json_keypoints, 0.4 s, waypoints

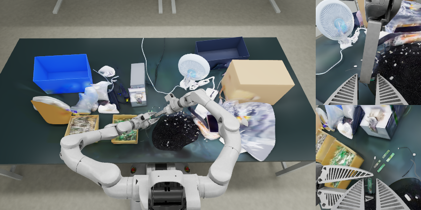R 571 24 131, 8 63 -77, 53 -68 -50, 23. L 563 36 121, 54 -68 -50, -84 -47 -27, 38. Camera -126 37 1401, 52 -1 -85, -1 -100 1
{"right": {"points": [561.6, -51.4, 223.7, 559.3, 38.6, 141.4, 582.3, 9.2, 119.9]}, "left": {"points": [498.8, 116.8, 181.7, 539.0, 21.9, 113.7, 587.9, 49.4, 129.2]}}

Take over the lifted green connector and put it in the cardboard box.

{"right": {"points": [552.9, -89.5, 254.2, 550.1, 1.6, 171.7, 577.5, -36.7, 145.8]}, "left": {"points": [497.1, 127.4, 186.2, 536.0, 35.6, 114.2, 581.8, 59.5, 128.4]}}
